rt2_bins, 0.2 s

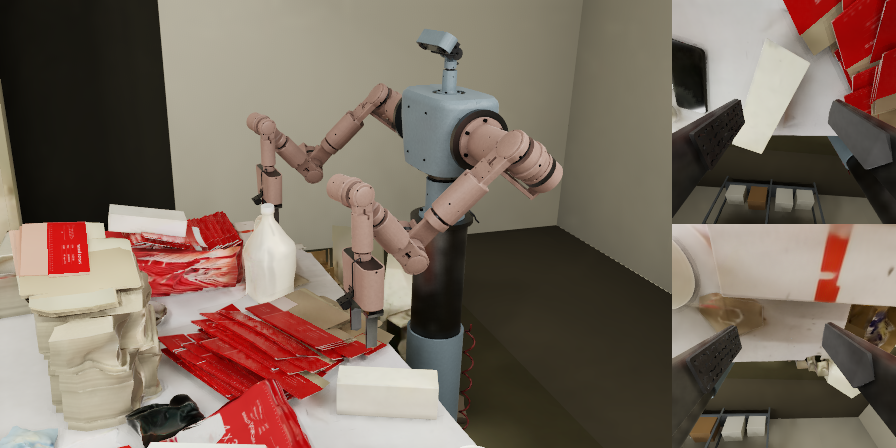R 416 -408 169, -2 -5 -100, 5 -100 5, 82. L 420 418 182, -2 2 -100, 0 -100 -2, 82. Camera 947 1676 941, -32 -88 -34, -94 34 0

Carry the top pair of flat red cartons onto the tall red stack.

0 123 135 118 115 131 138 1 128 128 128 128 128 128 0
